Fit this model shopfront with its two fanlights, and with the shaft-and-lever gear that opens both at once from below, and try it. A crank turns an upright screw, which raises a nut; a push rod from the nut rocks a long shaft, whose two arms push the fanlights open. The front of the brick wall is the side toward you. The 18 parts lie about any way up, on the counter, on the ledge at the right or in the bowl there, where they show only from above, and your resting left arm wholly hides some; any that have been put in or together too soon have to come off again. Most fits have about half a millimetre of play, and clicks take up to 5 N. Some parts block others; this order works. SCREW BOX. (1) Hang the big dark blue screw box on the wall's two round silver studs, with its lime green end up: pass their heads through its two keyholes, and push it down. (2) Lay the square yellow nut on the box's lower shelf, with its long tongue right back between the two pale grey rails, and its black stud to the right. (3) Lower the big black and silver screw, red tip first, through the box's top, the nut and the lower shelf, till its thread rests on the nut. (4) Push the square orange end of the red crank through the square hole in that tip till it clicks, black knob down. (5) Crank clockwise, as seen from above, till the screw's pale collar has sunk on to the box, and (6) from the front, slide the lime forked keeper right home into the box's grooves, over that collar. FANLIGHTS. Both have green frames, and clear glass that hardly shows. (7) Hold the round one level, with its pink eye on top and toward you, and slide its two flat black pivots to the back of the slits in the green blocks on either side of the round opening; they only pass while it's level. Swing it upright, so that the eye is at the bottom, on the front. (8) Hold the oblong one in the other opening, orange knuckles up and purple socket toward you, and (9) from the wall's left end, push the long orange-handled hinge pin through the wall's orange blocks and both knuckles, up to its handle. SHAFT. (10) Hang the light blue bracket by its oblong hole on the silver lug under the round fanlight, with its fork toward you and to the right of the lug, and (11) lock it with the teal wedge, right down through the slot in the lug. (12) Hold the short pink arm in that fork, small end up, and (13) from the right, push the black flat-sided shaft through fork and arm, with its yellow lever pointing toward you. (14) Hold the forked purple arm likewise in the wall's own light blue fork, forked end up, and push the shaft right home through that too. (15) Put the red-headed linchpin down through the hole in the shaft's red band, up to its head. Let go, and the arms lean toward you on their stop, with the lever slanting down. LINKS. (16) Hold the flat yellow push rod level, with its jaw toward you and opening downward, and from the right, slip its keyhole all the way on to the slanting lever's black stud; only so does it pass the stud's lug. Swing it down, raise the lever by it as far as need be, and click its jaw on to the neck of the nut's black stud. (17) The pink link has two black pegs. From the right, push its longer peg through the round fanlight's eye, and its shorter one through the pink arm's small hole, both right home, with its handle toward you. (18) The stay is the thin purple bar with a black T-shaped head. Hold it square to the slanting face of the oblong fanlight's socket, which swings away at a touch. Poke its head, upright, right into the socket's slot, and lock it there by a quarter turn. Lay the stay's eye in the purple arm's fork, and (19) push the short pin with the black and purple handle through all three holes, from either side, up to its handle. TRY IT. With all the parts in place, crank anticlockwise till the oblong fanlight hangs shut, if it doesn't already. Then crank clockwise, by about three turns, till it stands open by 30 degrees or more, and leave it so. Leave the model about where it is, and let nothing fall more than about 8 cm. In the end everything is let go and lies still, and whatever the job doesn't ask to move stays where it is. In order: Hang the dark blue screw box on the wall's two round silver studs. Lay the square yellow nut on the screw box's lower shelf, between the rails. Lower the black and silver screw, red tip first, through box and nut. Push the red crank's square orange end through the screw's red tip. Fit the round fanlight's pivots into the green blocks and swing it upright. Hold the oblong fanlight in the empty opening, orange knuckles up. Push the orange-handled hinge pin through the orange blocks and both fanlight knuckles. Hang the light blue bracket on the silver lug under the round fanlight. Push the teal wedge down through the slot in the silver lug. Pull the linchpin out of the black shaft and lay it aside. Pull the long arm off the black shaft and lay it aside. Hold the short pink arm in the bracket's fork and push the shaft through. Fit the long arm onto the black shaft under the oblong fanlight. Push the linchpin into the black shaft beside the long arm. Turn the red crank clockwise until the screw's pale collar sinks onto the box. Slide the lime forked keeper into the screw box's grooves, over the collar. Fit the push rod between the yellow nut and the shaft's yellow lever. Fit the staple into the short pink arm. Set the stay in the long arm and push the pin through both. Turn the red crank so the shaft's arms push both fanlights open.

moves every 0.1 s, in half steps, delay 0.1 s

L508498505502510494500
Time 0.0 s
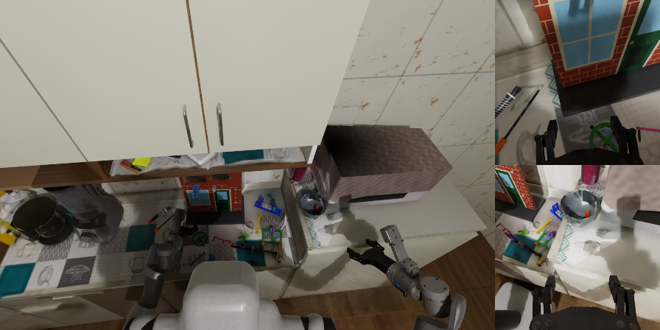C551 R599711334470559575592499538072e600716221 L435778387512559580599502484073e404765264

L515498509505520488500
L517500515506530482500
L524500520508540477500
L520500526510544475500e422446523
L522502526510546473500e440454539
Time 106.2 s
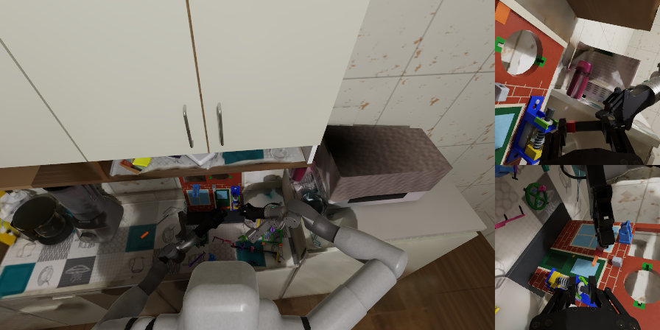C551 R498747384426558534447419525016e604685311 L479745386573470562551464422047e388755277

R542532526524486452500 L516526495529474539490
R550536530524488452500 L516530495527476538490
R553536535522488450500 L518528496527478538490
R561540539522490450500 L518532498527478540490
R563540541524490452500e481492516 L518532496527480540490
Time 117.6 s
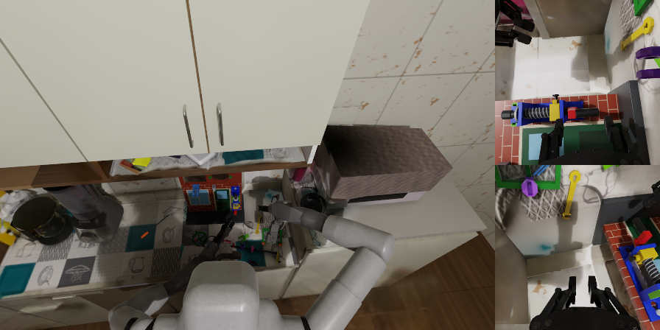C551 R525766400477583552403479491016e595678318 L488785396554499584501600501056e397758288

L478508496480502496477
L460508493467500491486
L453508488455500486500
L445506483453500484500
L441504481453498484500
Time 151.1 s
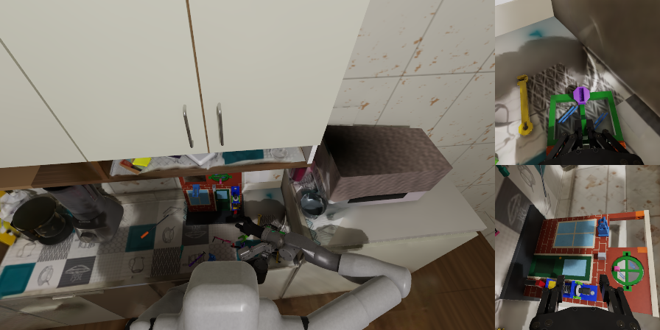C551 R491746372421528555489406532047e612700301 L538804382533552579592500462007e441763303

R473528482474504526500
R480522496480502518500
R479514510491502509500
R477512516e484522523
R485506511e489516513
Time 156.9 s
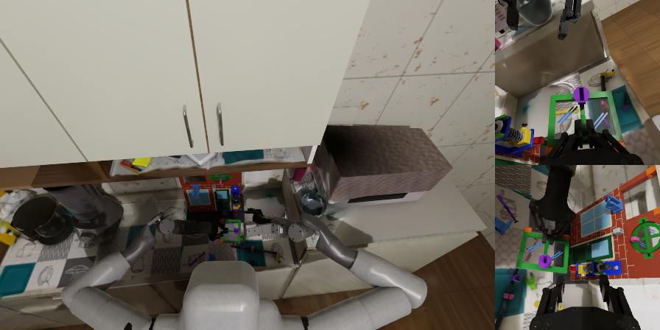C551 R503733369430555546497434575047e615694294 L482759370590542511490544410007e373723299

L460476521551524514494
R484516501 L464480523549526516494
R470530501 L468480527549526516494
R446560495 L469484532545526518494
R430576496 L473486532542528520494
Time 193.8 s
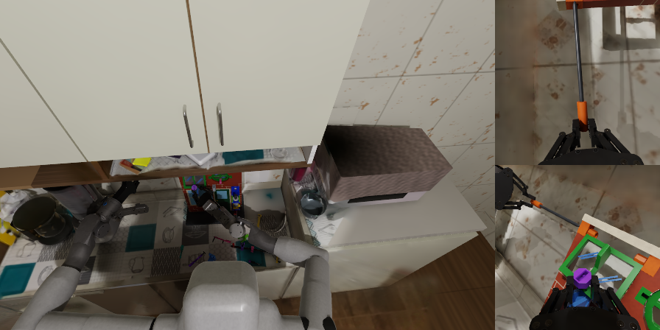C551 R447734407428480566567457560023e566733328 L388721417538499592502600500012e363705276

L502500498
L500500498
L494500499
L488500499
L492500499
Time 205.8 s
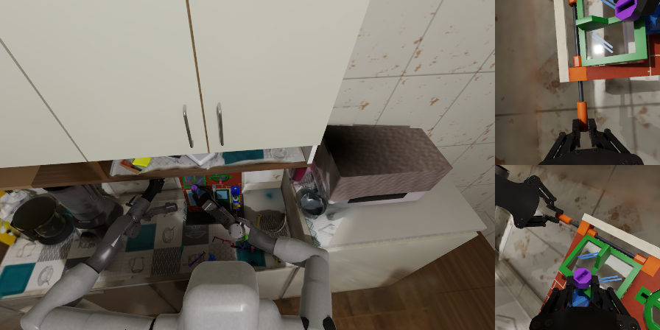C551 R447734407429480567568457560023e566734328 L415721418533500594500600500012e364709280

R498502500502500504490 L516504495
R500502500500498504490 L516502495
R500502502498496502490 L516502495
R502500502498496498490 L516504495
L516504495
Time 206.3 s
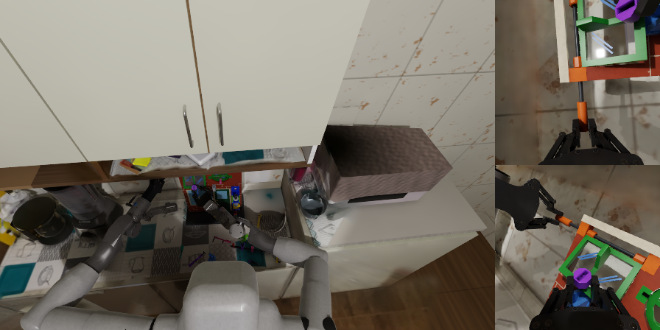C551 R447734407427479565567458561023e566734327 L415721418533500594500600500012e364709281

R502498502501500494490 L514502495
R502498502501502494490 L514502495
R502498500500504496490 L514502495
R500498498500506498490 L514502495
R498498498500508500490 L514502495
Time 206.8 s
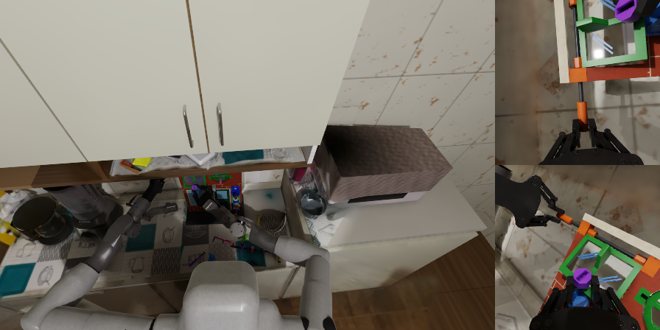C551 R447734407427481566566456561023e567733328 L415721418534500594500600500012e364709281

R496500498500506504490 L512502495
R496500498499502506490 L512504495
R496502498499500508490 L514504495
R498502500499498506490 L514502495
R498502502500494504490 L512502495
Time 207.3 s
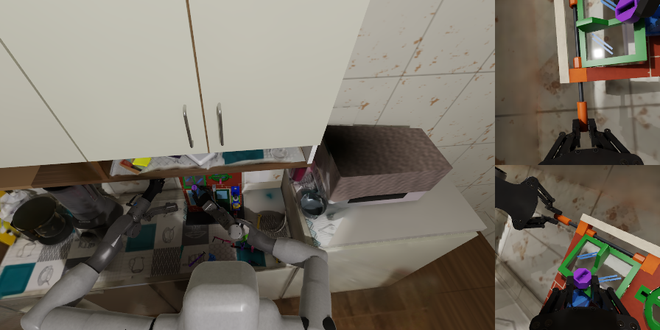C551 R447734407429478567569459559023e565734327 L415721418534500594500600500012e364709281

R500502502500494500490 L512504495
R502500502500494496490 L512504495
R502498502501496492490 L512504495
R502496500501500490490 L512504495
R502496498501504492490 L512504495
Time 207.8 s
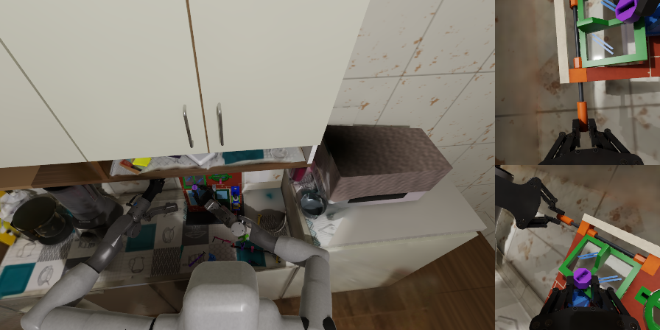C551 R447734408426481564565456562023e566733328 L415721418534500594500600500012e364709281

R502494496501508494490 L512504495
R498496496500510500490 L512502495
R496498496502510504490 L512502495
R496500498501502506490 L512504495
R498500500499494506490 L512504495
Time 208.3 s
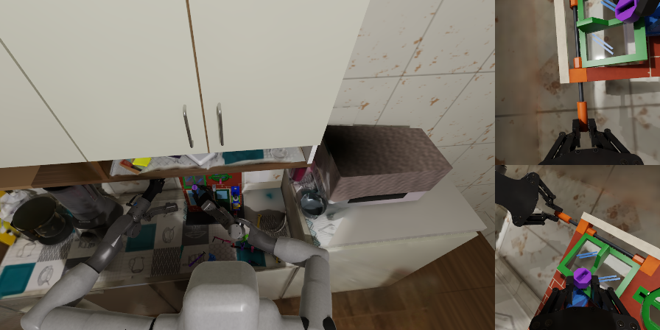C551 R447734407429480568568456558023e566733328 L415721418534500594500600500012e364709281

L512504495
L512504495
L512504495
L512504495
L512504495
L512504495
L512504495
L512504495
L512504495
L512504495
L512504495
L512504495
L512504495
L506502497498500498490
L498502498
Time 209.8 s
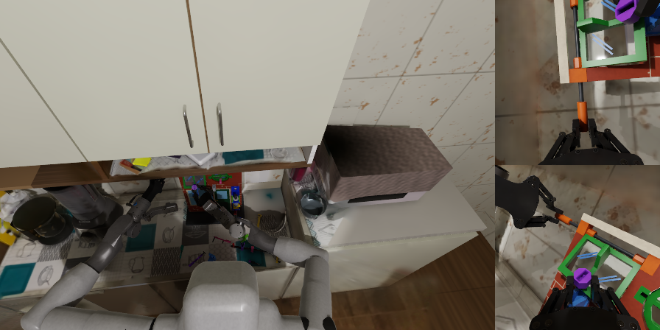C551 R447734407428480567568457560023e566734328 L415721418533500594500600500012e364709281

L496504498
L494504498500498500490
L490504497
L488504499
L488504499
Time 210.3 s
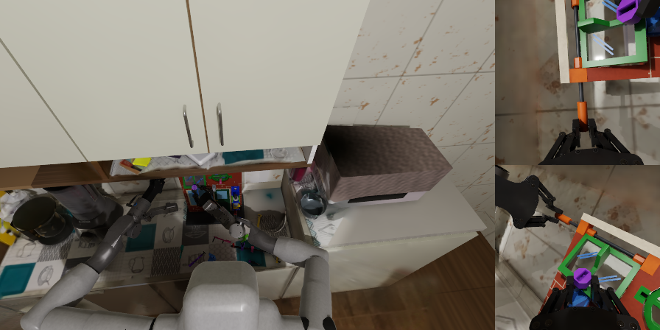C551 R447734407428480567568457560023e566734328 L415721417533500594501600500012e364709280

L488504499
L488504499
L488504501
L488504501
L488504501
L488504501
L488504501
L488504501
L488504501
L488504501
L488504501
L488504501
L494504499
L500504498498500498490
L502504498498502498490
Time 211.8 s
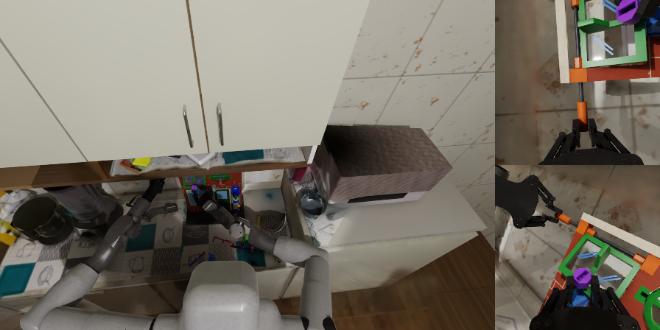C551 R447734407428480567568457560023e566734328 L415721417533500594501600500012e364709280

L504504498500504500490
L504504498500506500490
L506504499
L510504497498504498490
L512504495498506498490
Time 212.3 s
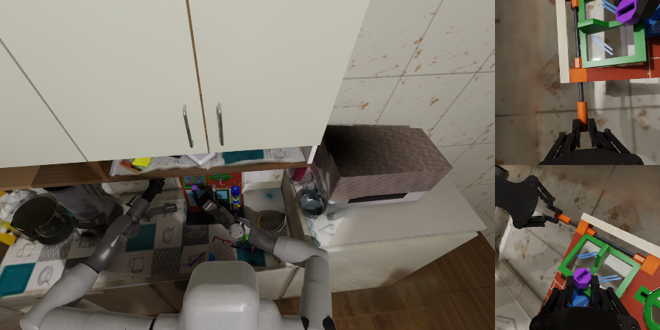C551 R447734407428480567568457560023e566734328 L415721417535499594502600500012e364709280

L512504495
L512502495
L512502497
L512504497
L512504495
L512502495
L512502495
L512504497
L512504497
L512502495
L512502495
L512504497
L512504497
L512502495
L512502495
L512504497
L512504497
R498500498 L512502495
R498500498500504500490 L512502495
R496500498500502502490 L512504497
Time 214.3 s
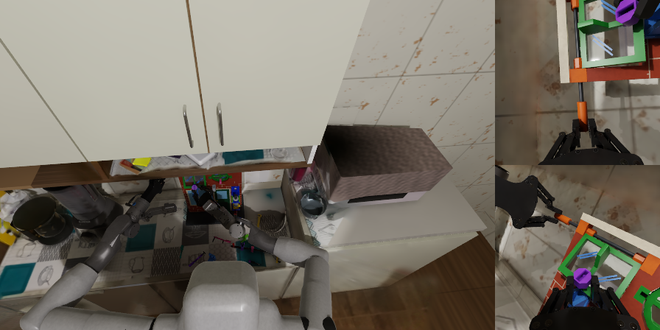C551 R447734407429480567568457559023e566734328 L415721417536500593502600500012e364709280

R496502500499500506490 L512504497
R498502500500496504490 L512502495
R500502502 L512504495
R502500502500496498490 L512504495
R502498502500496496490 L512504495
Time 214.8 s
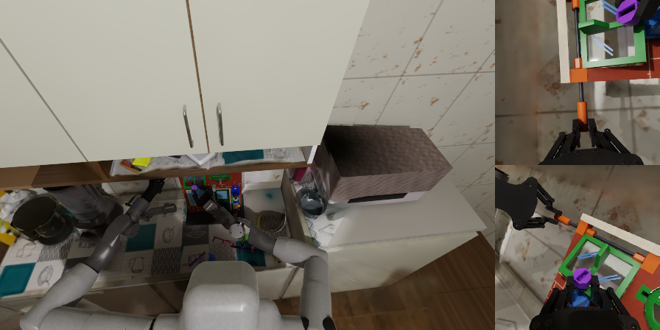C551 R447734407427479565567458561023e566734327 L415721417536499593502600500012e364709280

R504498500501498494490 L512504497
R504498500501502492490 L512504497
R502498498501506494490 L512504495
R500498498502508498490 L512504495
R498498496502508502490 L512504497
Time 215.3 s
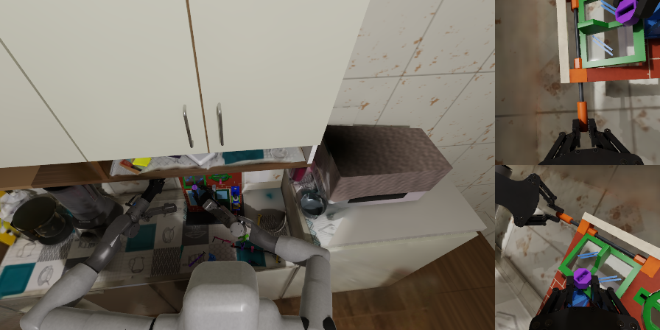C551 R447734407428482567566455560023e567733328 L415721417536500593502600500012e364709280

R496500496499508506490 L512504497
R496502498499504508490 L512504495
R494504498499500508490 L512504495
R496504500499494506490 L512504497
R498504502499492506490 L512504495
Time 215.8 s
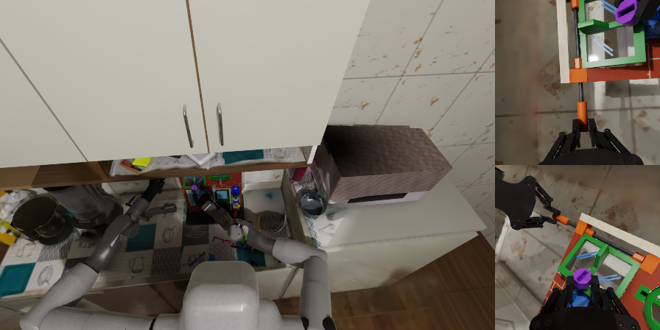C551 R447734407430478568570459558023e565734327 L415721417536499593502600500012e364709280

R500502502500492500490 L512504495
R504500502500492496490 L512504497
R506498502501494490490 L512504497
R506498502501500488490 L512504495
R504496500501506490490 L512504495
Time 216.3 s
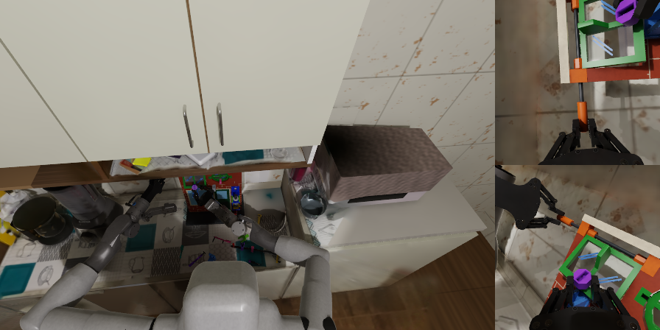C551 R447734408425481563564456563023e566733328 L415721417536500593502600500012e364709280

R504496498501510494490 L512504497
R500498496502512500490 L512504497
R497498494502512504490 L512504495
R494502496499508510490 L512504495
R494504496499504514490 L512504497
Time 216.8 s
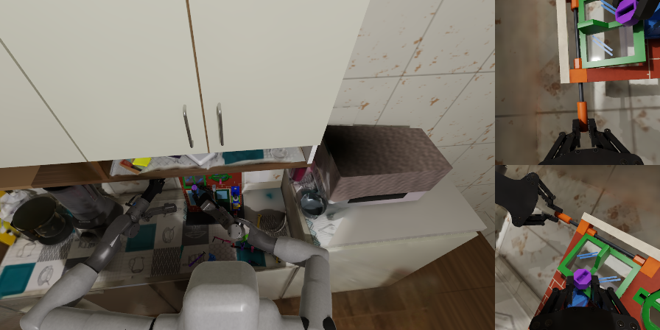C551 R447734407431481569569456557023e566733328 L415721417536500593502600500012e364709280

R498504500499496506490 L512504497
R502502502500490496490 L512504495
R502502500501492494490 L512504495
L512504497
L512504497
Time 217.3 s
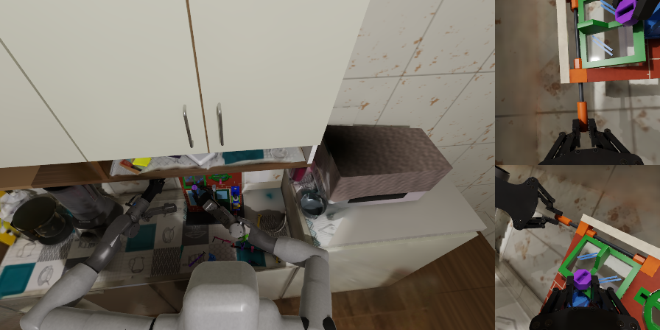C551 R447733407428480566567457560023e566733328 L415721417536500593502600500012e364709280

L512504495
L512504495
L512502497
L512502497
L512504495
L512504495
L512504497
L512502497
L512502495
L512504495
L504504496500502500490
L498502498500500500490
L496502498
L494502499500498500490
L490504499500496500490
L486504499
L486504499
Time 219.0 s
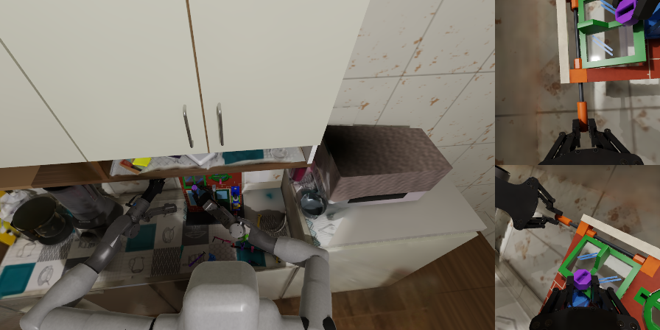C551 R447733407428480566567457560023e566733328 L415721417536499593502600500012e364709280

L488504501
L488504501
L488502501
L488502501
L488504501
L488504501
L488502501
L488502501
L488504501
L488504501
L488502501
L488504501
L494504499
L498504498
L500504498
L502504498
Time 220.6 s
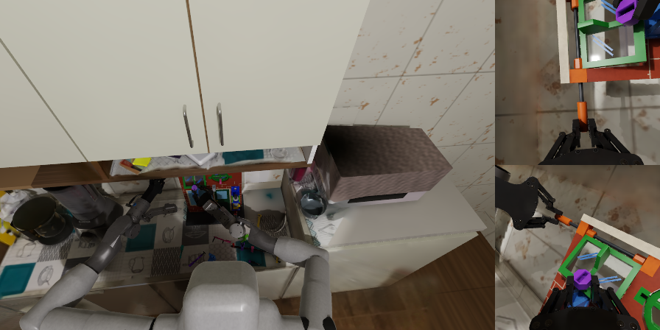C551 R447733407428480566567457560023e566733328 L415721417535499594502600500012e364708280

L504504498
L506504499
L508504499
L510504497
L512504497498504498490
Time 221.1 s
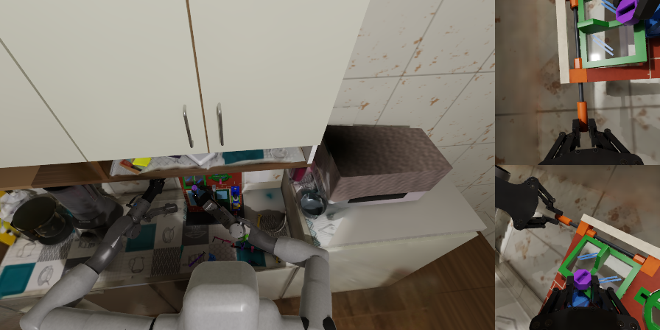C551 R447733407428480566567457560023e566733328 L415721417534499594502600500012e364709280

L514504497
L514504497
L512502497
L512502497
L512502497
L512502497
L512502497
L512502497
L512502497
L512502497
L512502497
L512502497
L512502497
L512502497
L512502497
L512502497
R498500500500502502490 L512502497
R496502500499504506490 L512502497
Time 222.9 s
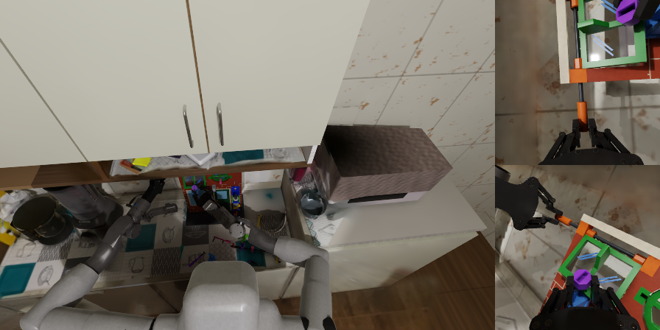C551 R447733407428480566568457560023e566733328 L415721417534499594502600500012e364709280

R498502500500500504490 L512504495
R500500502500494502490 L512504495
R502498502500494498490 L512504495
R504496502500494496490 L512504497
R504494500502498494490 L512504497
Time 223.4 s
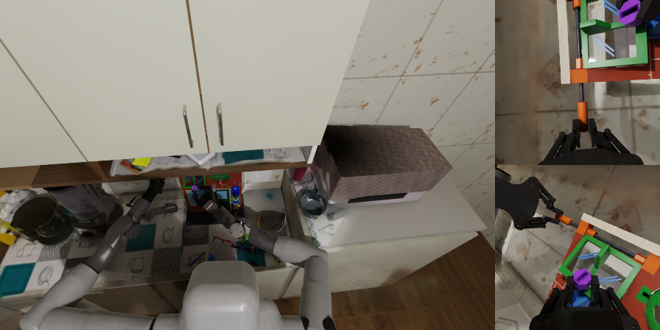C551 R447734407426480564566458562023e566734328 L415721417534499594502600500012e364709280

R504494500503502492490 L512504497
R504494498502506494490 L512504497
R502492496502508498490 L512504497
R500494496502508502490 L512504497
R496496496501508506490 L512504497
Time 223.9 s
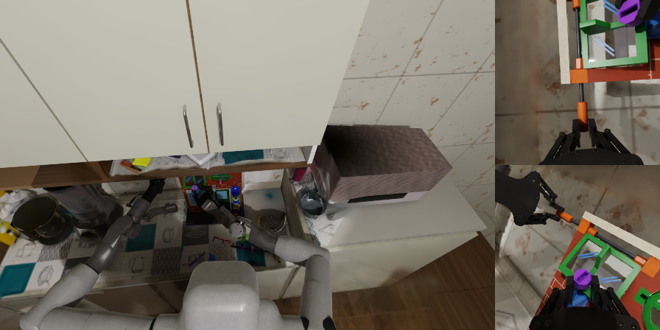C551 R447734407428483567566455559023e567733328 L415721417534499594502600500012e364709280

R494498496501504510490 L512504497
R494500498501500512490 L510504497
R496500498499494510490 L510504497
R496500500499490506490 L510504497
R500498502500488500490 L510504497
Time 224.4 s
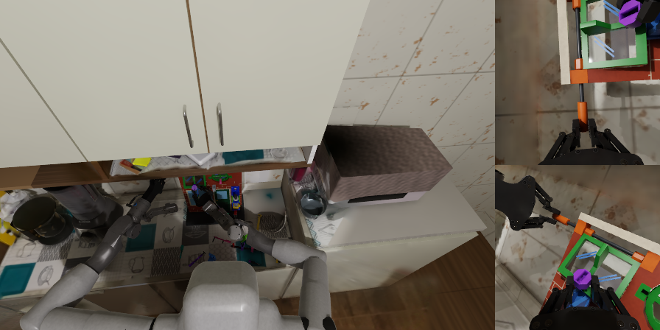C551 R447734408429477567570460560023e565735327 L415721417534499594502600500012e364709280

R502496502500488496490 L510504497
R504492500501494490490 L510504497
R506490501503498488490 L510504497
R506488499503506490490 L510504497
R504488496503512492490 L510504497
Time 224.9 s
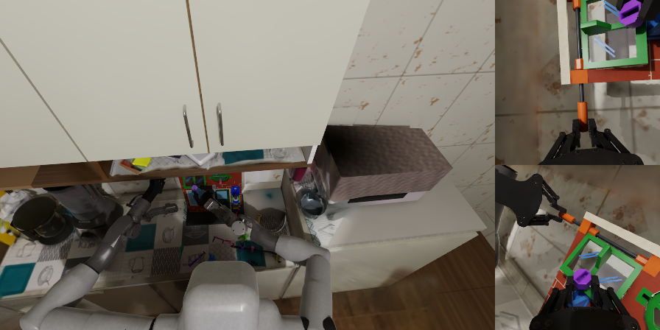C551 R447734407425483564564455562023e567733328 L415721417535499594502600500012e364709280

R500490496502512500490 L510504497
R497492494503512506490 L510504497
R494496496503510512490 L510504497
R491498493500504518490 L510504497
R492500497501494516490 L510504497
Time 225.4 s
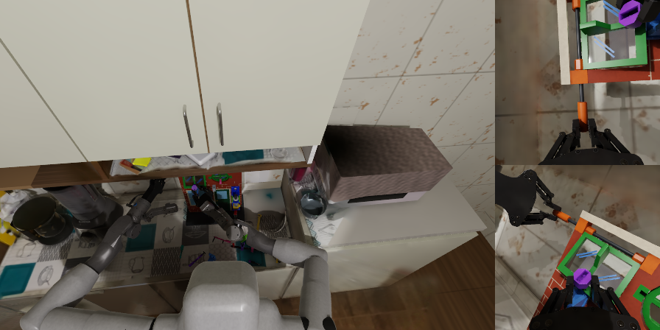C551 R447734407433479571572458555023e565734328 L416721417535499594502600500012e364709280

R492500499501486512490 L510504497
R496496498500490498490 L510506497
R500492498499496488490 L510506497
R500490496501496490490 L510506497
R500490496 L510506497
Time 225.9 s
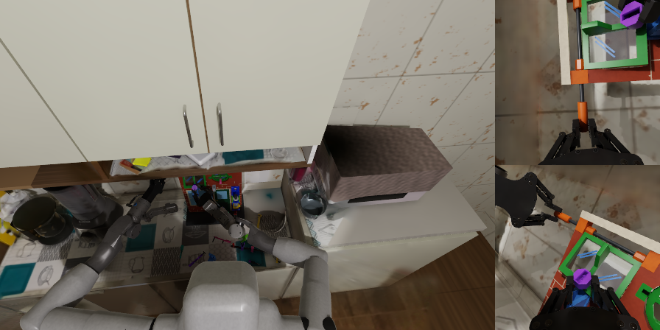C551 R447734408428481567568457560023e565734327 L416721417535499594502600500012e364709280

R498492496 L510504497
R498492496 L510504497
R498492496 L510504497
R498494496 L510504497
R498494498 L510504497
R498494498 L510504497
R498496498 L510504497
R498496498 L508504497
L508504497
L510504497
L510504497
L518504498
L528504496
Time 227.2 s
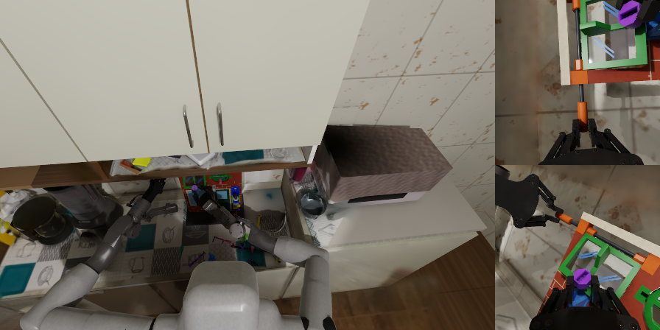C551 R447734407428480566567457560023e566733328 L416721417534499594502600500012e364709280

L534504497498500498490
L539504495
L545504494
L551504494498506498490
L551504492498506496490
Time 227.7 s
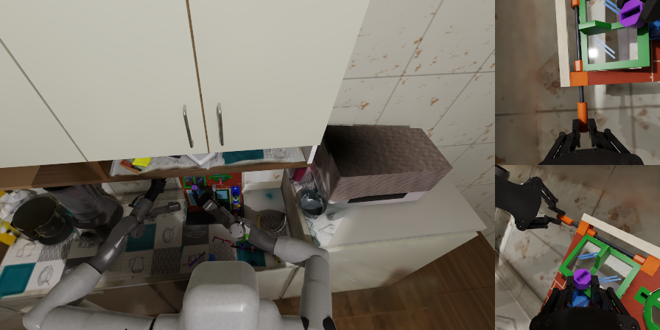C551 R447734407428480566567457560023e566733328 L417721418530499595502600500012e364710282

L543504490498508496490
L535504489498510498490
L533504491498510498490
L535504491498508498490
L533504489500508498490
L533504489500508498490
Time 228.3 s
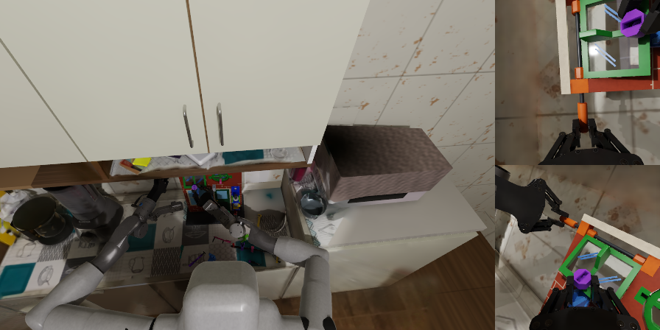C551 R447734407428480566567457560023e566733328 L418721418529499596502600500012e365711282

L533504491498510498490
L533504491498510498490
L533504491498508498490
L533504491498508498490
L533504491498508498490
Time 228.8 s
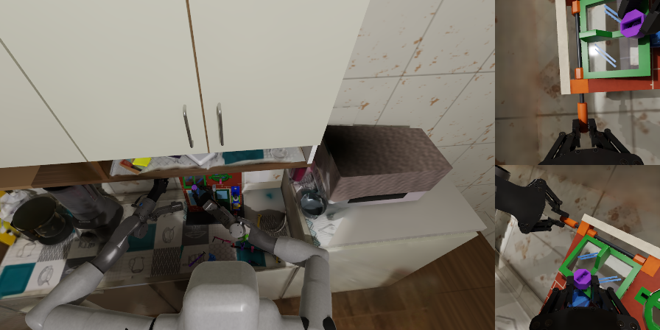C551 R447734407428480566567457560023e566733328 L418721418529499596502600500012e365711282

L533504491498508498490
L533504491498508498490
L533504491500510498490
L533504491500510498490
L533504491498508496490
L533504491498508496490
L533504491498508498490
L525504490494504499490
L519504492490500501490
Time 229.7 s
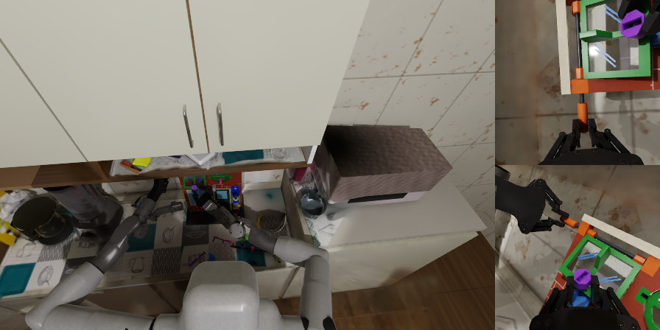C551 R447734407428480566567457560023e566733328 L419721418529500596502600499012e365711282

L511504491490496501490
L505504492490494501490
L506504495496498500490
L508502497502502500490
L508504499516502501490
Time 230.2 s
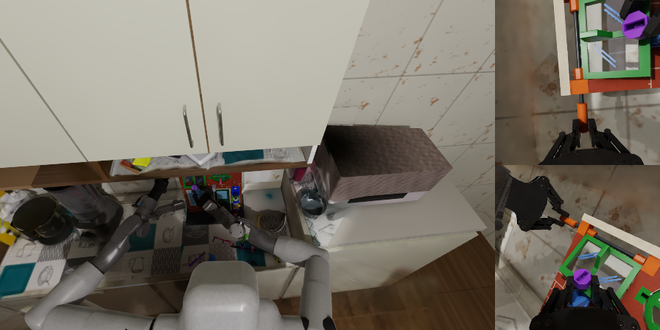C551 R447734407428480566567457560023e566733328 L418721417525505597501600495012e365710283

L506504499528502500490
L506504499510502499490
L506502499490502499490
L506500497478502498490
L506498495472502498490
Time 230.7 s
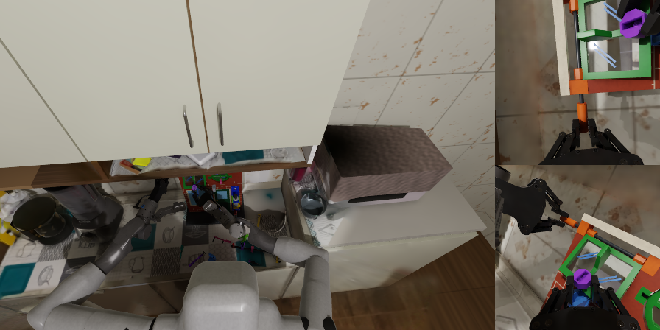C551 R447734407428480566567457560023e566733328 L418721418525500597500600500012e365711283

L513500493494504499490
L517500491516504499490
L515504493522504500490
L514508495522504500490
L516508497500504498490
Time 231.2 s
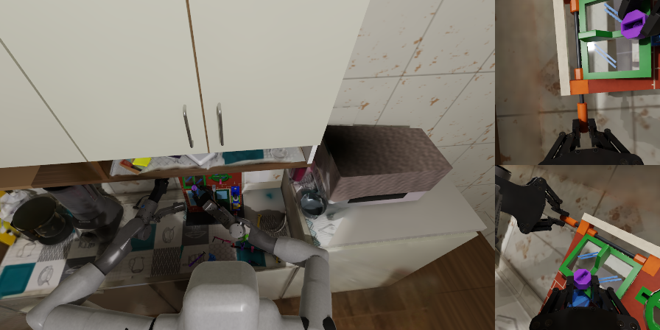C551 R447734407428480566567457560023e566733328 L418721417525493597500600507012e365711283

L518508500476504496490
L518502498474504498490
L518500498482504498490
L518502496504504498490
L516502495524504500490
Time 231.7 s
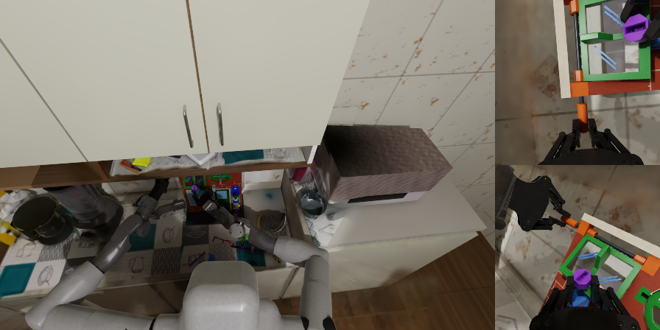C551 R447734407428480566567457560023e566733328 L419721418525505597501600494012e365710283

L520504496512504499490
L525506494494504498490
L525504494494504498490
L525502494498506498490
L525502494498506498490
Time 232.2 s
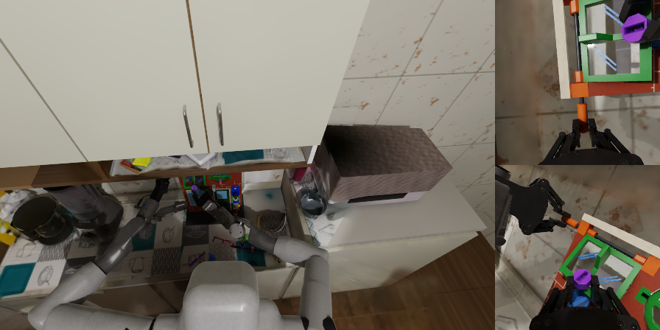C551 R447734407428480566567457560023e566733328 L419721418524500597500600500012e365712283

L525504494498506498490
L525504494498506498490
L525504494498506498490
L525502494498506498490
L525502494498506498490
L525504494498506498490
L523504494498506498490
L523504494498506498490
L525504494498506498490
L525502494498506498490
L523502494498506498490
L523504494500506498490
L525504494500506498490
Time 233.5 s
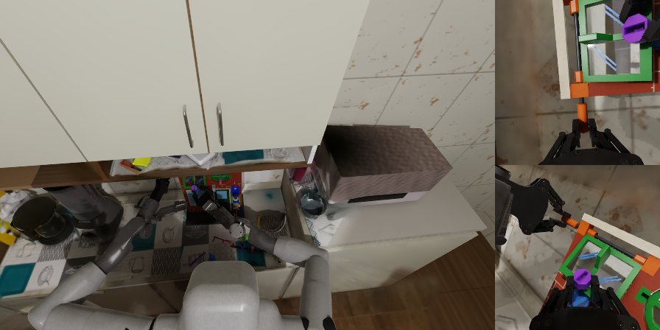C551 R447734407428480566567457560023e566733328 L419721418523500597500600500012e365712284

L525504494498506498490
L523504494498506498490
L523502494498506498490
L521506490508500497490
L519508488520494496490
L521508490500496496490
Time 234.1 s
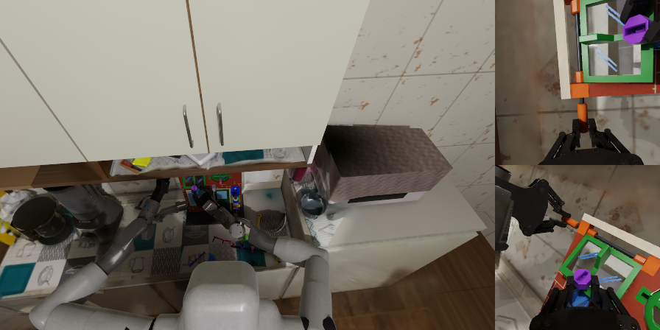C551 R447734407428480566567457561023e566733328 L419721417521495598501600505012e365712284

L521510494476502498490
L523506494474506498490
L522504496480506498490
L524504496504506498490
L524502496524506498490
